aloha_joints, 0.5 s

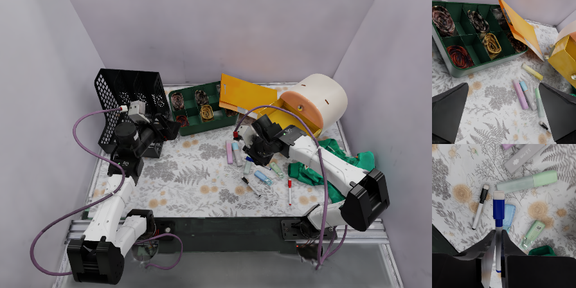R joints 37 80 65 -50 -9 -20, 228 -112 141, 24 37 -90, 86 -51 2, 8. L joints -4 51 39 0 20 -27, 320 211 258, 90 -39 -18, -26 -83 49, 90. Camera -185 24 955, 52 2 -86, 0 -100 -2
[-0.072, 0.899, 0.687, 0.009, 0.345, -0.464, 1.00, 0.653, 1.391, 1.133, -0.880, -0.162, -0.346, 0.09]

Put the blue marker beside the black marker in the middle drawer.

[-0.072, 0.899, 0.687, 0.009, 0.345, -0.464, 1.00, 0.252, 1.572, 1.618, -1.096, -0.226, -0.593, 0.00]
